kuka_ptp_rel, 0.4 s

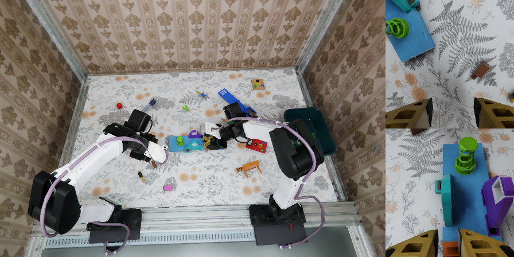R joints 21 103 53 -15 -46 -56, 288 -52 64, -1 77 -64, 100 1 -1, 19. L joints -29 77 53 -50 7 87, 239 163 110, 19 -23 -95, -89 38 -27, 38. Camera -138 -9 939, 49 1 -87, -3 -100 -2

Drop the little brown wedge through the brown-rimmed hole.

R: GRIP(19.0)
L: PTP_REL {A1 -5.93, A2 3.28, A3 -0.22, A4 0.06, A5 -7.28, A6 8.05}
L: GRIP(37.5)
